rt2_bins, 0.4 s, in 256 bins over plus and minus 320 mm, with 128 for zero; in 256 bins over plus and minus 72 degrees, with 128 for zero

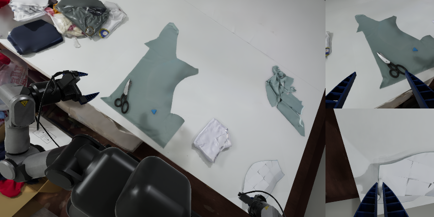R 249 -669 66, 15 -21 -97, 99 1 16, 9. L 248 414 256, 76 -31 -57, -38 -92 0, 102. Camera 124 84 1019, 29 -2 -96, 54 -82 18

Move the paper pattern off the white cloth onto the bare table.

0 127 113 125 127 127 129 255 128 128 128 128 128 128 0
